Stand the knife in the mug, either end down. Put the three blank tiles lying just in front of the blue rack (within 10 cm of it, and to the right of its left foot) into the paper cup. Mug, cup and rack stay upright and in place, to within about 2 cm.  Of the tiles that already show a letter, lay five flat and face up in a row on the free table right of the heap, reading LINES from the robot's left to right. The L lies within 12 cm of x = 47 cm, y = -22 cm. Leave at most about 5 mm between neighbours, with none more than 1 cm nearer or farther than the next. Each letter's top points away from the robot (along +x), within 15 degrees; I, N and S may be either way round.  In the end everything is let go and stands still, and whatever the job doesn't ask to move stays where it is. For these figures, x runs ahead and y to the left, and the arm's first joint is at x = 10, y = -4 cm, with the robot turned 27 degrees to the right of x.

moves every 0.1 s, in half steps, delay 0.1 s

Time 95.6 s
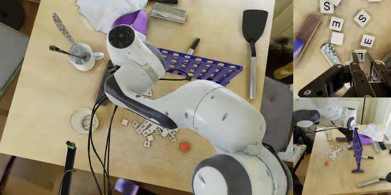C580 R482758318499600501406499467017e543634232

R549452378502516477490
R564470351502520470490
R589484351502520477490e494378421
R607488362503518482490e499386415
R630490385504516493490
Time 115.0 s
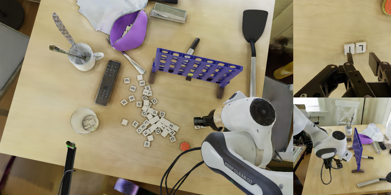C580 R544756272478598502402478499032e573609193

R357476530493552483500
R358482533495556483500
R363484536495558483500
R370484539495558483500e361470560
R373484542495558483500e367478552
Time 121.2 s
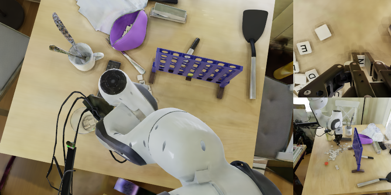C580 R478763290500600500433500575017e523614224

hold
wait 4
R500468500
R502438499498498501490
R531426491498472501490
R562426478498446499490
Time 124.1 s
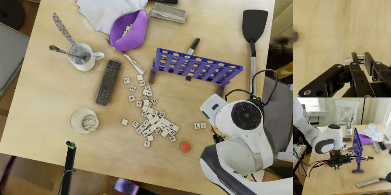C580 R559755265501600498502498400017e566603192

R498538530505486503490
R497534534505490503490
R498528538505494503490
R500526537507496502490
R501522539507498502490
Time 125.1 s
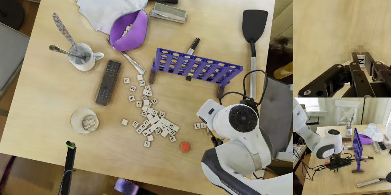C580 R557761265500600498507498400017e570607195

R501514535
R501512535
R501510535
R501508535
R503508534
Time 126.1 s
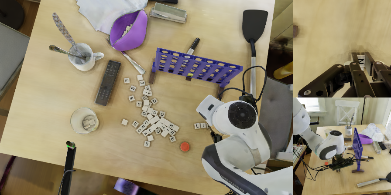C580 R557763269499600500507500400017e571610197

R501498496
R501498496
R501498496
R501496496
R501496496
R501496496
R501496496
R501496496
R501496496499500498515
R501496496499500498515
R501496496499500498515
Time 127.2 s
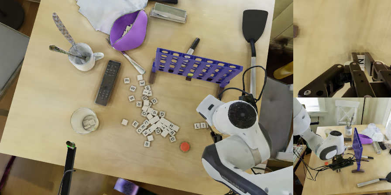C580 R557763269499600500507500400029e571610197

R501496498499500498508
R501496498
hold
hold
hold
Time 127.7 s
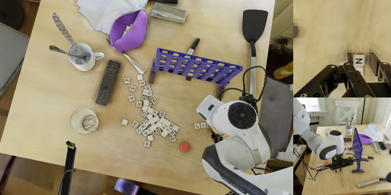C580 R558763269500600500507500400033e570609197

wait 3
R496472501
R496444501
R459434501498512501500
R426434494498522501500
R390454487496532499500
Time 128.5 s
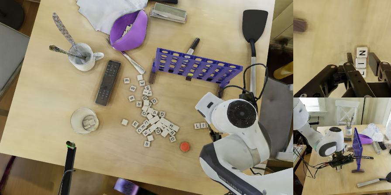C580 R553756271499600503502503400033e566605196

R369474483494540500500
R355486487494546500500
R351490494496548499500
R352492500498548499500
R355492501498548501500
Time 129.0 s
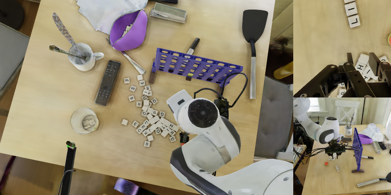C580 R525753269500600501476501403033e554601200

R357494502498550501500
R360494504498550501500e423496536
R365498507498548499500e424502540
R366502512499546498500
R400518515500536500500
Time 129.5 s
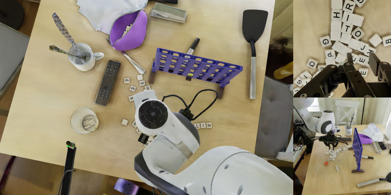C580 R497753268500600501449500414033e542601207

R436536516498526501500
R473536514496516501500
R492534515497510503500
R498526515497506503500
R497520513
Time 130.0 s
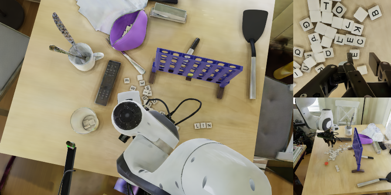C580 R490755268502600501440502420033e536602211

R493516512
R493514510
R493514510
R495512505
R497508503
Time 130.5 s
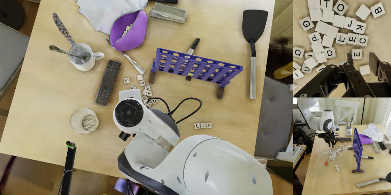C580 R489757270500600500439500420033e537604213

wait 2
R504496499
R506496498
R506496498
R506496498
R506496498
R506496498
R506496498
R506496498
R504496499
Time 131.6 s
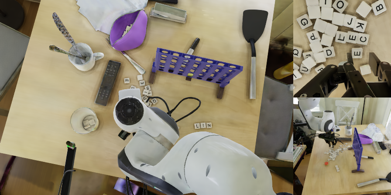C580 R489758270500600500439500420033e537605214

R504496499
R501498498
hold
R499500496
R499500496
R501508496
R501516496
R501522496
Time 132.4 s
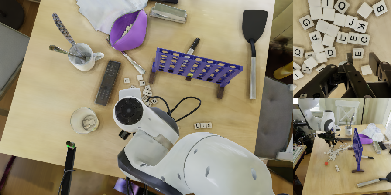C580 R490758270501600500440500420033e537605214

R499526498
R494524500499504504500
R490526501500504506500
R488528501500504506500
R484530502500504506500
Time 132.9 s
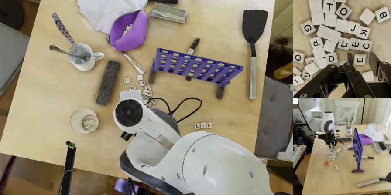C580 R492760269503600500440502420033e536605215

R483526505500504508500
R479522508500504508500
R480518512502504508500
R481516514502504508500
R480514512503504510500
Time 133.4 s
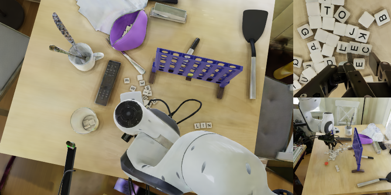C580 R492761268504600499440502420033e536606216

R480514512501504510500
R486514508500502508500
R490512507
R495508504
hold
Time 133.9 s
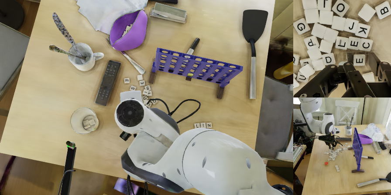C580 R489763270500600500439500421033e537608217

hold
R502496499
R502496499
R502496499
R502496499
R502496499
R502496499
R502496499
R502496499
R501496498
R501496498500500500467
R499494498500500500467
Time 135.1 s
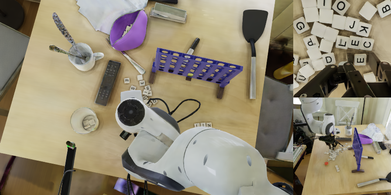C580 R489764270500600500439500421030e537609218

R499496498500500500470
R501496496499500498480
R501498496499500498483
R503498495499500498483
R503498495499500498482
R503498495
R503498495
hold
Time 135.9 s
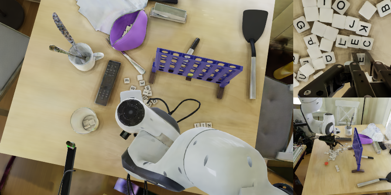C580 R489763270500600500439500421017e537608218

hold
hold
hold
hold
R500472500
R502442499
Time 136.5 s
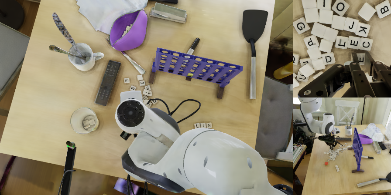C580 R489762270500600500439500421017e538607216

R535430500500490500490
R572428499500478500490
R619450496499468498490
R647472492498460501490
R655488490498456501490
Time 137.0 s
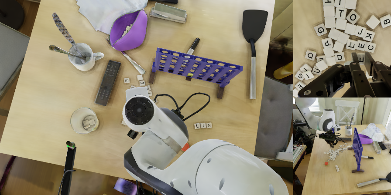C580 R502752271501600501447501415017e542601207

R653496490497454503490
R646498495499452504490
R641498500502450506490
R640496504502450506490
R639496507504450505490e552504465
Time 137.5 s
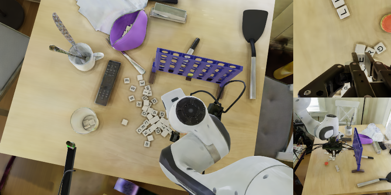C580 R532752268502600498471499404017e553599199

R640496509504450505490e553508467
R643498514504450505490
R628504518504456505490
R613512518504462505490
R574528519502472506490
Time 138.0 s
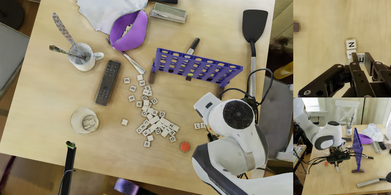C580 R558751267502600499498499400017e561600193

R543542519502478506490
R518552520502486506490
R504556522502490506490
R498550523502492506490
R497542528504494505490
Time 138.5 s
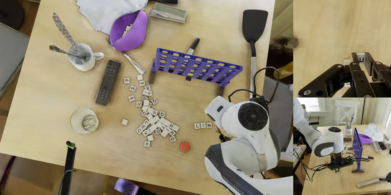C580 R563757266502600498505498400017e565603193

R497536528505496505490
R497532528505498505490
R497530526505498505490
R497526528505500505490
R497526528507500504490
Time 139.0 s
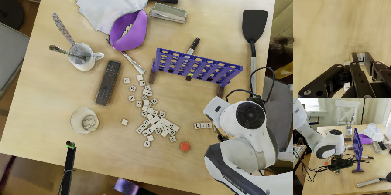C580 R563760266501600497507497400017e567605195

R497524526507500502490
R497524526507500504490
R496524524505500505490
R497522526505500505490
R499520525505500505490
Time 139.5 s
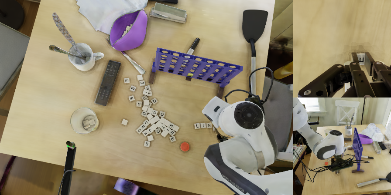C580 R562761266501600497506497400017e568606196

R499520525505500505490
R498518523505498505490
R498518523505498505490
R498518521505498503490
R498514515
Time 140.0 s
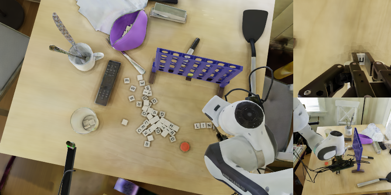C580 R562762268500600499507499400017e568607197

R498508509
hold
hold
hold
hold
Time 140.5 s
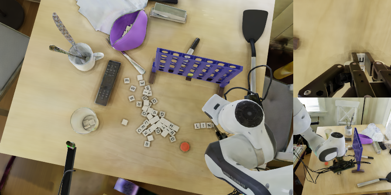C580 R562763270500600500507500400017e570609198

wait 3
R501498498
R501498498
R501498498
R501498498500500500515
R501496498500500500515
R501496498500500500515
R501496498500500500508
R501496498
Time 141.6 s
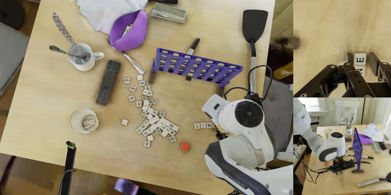C580 R562763270500600500507500400032e569609198

R501496498
R501496498
R501496498
R501496498
R501498498
R499498496
R499498496
R499500496
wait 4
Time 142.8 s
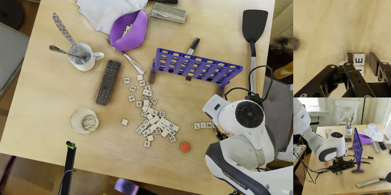C580 R562763269500600500507500400032e568608197

hold
R496470501
R496440501500502500500
R459434509500518500500
R427440512498534499500
R390464516496550499500
R365484521496560499500
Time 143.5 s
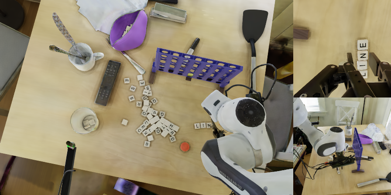C580 R554755272497600503493502400032e564604196

R352496529496566499500
R350502536498570499500
R356502542498572499500
R364502548499574496500
R367498560499576496500
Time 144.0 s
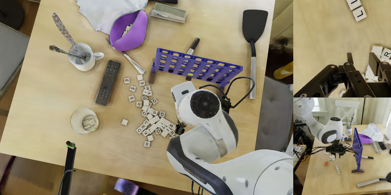C580 R525754277497600502453500412032e552603204

R369498566499576496500
R367498568496576495500
R367500568495576495500e413526562
R369508566490576494500e416536563
R371516565490574494500
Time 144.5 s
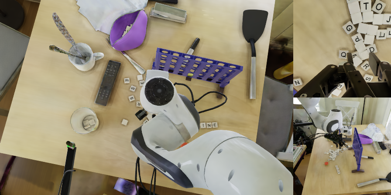C580 R496750288498600504416500446032e538604213

R402538552491556496500
R434560539491540496500
R473562522491524496500
R496554514491516496500
R503540510493510496500
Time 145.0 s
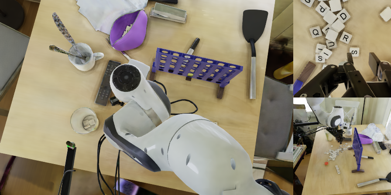C580 R485754292498600503407499463032e530608219

R503528510493506496500
R498522507495504495500
R497520505494502493500
R497518503495502495500
R499516502496502495500
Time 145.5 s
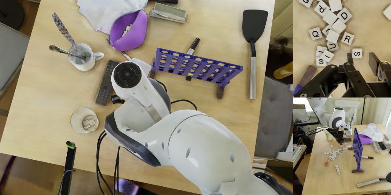C580 R486756293499600501406499466032e530610221

R501510502
R502504501
R504500501
R504496501
R504496499
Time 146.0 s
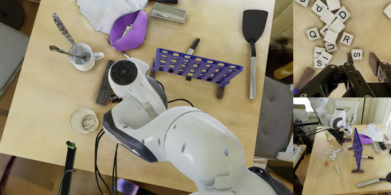C580 R485758294500600500406500466032e529612222

R503496497
R501496498
R501496498
R501496498
R501496498
R501496498
R501504498
R501512498
R501518498
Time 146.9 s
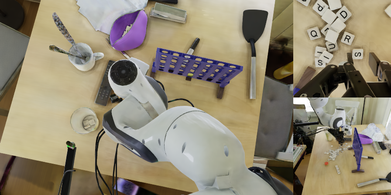C580 R486758294501600500406501466032e529612222

R501524496
R496524495
R493528496
R491528498
R490528501
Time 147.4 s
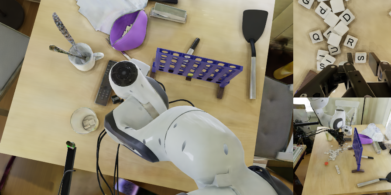C580 R487760293502600499406502466032e529613223

R490522503
R490518507
R488514510502500506500
R488512510502500506500
R486512510502500506500
R486512510502500506500
R488512510502500506500
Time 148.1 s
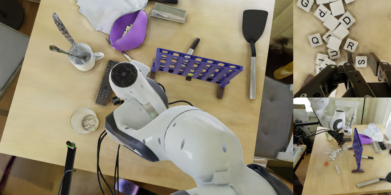C580 R486762293502600499406501466032e529614224

R491510507
R495506504
hold
hold
hold
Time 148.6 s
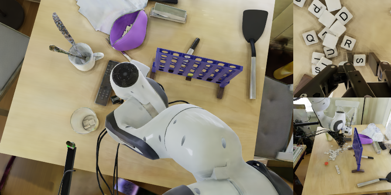C580 R485763294500600500406500467032e529615225

hold
hold
hold
hold
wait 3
R501498498500500500467
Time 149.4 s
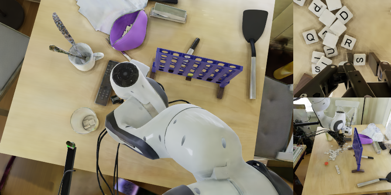C580 R485763294500600500406500466032e529615225

R501498498500500500467
R501498498500500500471
R501498498502500499481
R501498498502500499482
R501498498500500500482
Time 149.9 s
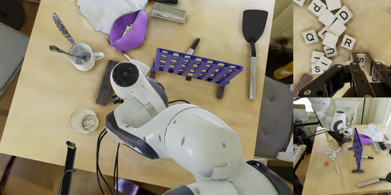C580 R485763294499600500406499466017e529615225

R503498497499500498482
R503498497
R503498495
R503498495
R501498498
R501500498
hold
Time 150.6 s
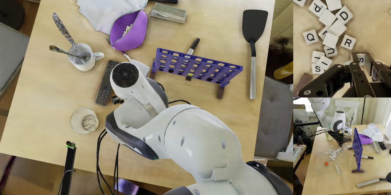C580 R486763293500600500406500466017e529614223

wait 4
R502470499
R502440499
R534430486502486499490
R563428472502470501490
R605454452502452501490
R632480438501440504490
R642496435502434506490
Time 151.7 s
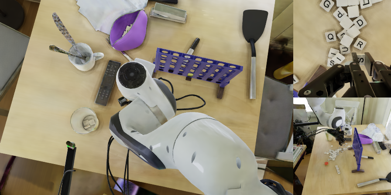C580 R498753290502600500413502450017e534607217

R639504438505430509490
R634502446507428509490
R630498451508426508490
R628492460508426508490
R627488464506428507490
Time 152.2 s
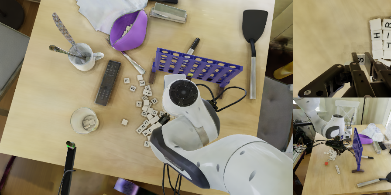C580 R530756277500600499445499416017e549603206

R629484472505428505490
R631480478505428505490
R634480481505430503490
R638478480504430501490e551494444
R624484484504436499490e543500455
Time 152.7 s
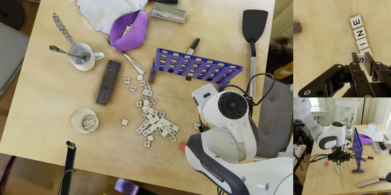C580 R554754271498600499480499402017e559602198

R609490488503442497490
R572504499503458497490
R548516507504470499490
R523528516502482499490
R508538523502488501490
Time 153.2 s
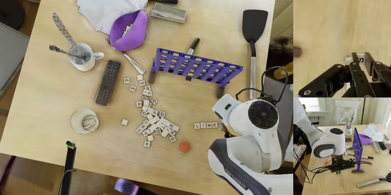C580 R568755266501600498503498400017e564602194

R501538527505492503490
R498536530505494503490
R497530532507496504490
R497526534507498504490
R498520536509500504490
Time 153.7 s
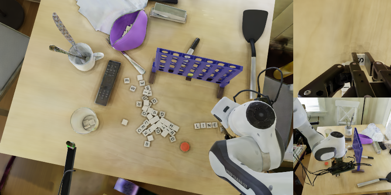C580 R568760265501600496507496400017e566605196

R498518536509500502490
R495516535509500502490
R493516535509502504490
R493516535509502504490
R495516535509502504490
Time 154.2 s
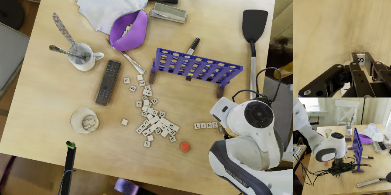C580 R568761265501600496507496400017e566606197

R497514534509502504490
R497512534509500504490
R497512534509500504490
R497510534509500504490
R497510534509500504490
